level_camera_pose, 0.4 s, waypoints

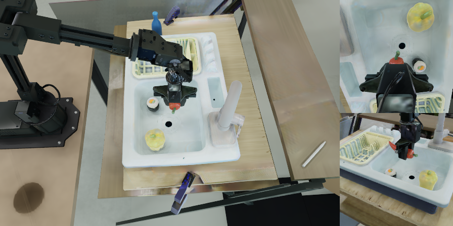R -5 499 298, -2 100 -1, -100 -2 5, 24. Camera 563, -3 88 47, 100 3 0
R499625324498600499400498505024

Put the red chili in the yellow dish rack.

R496615335503600499401503483018
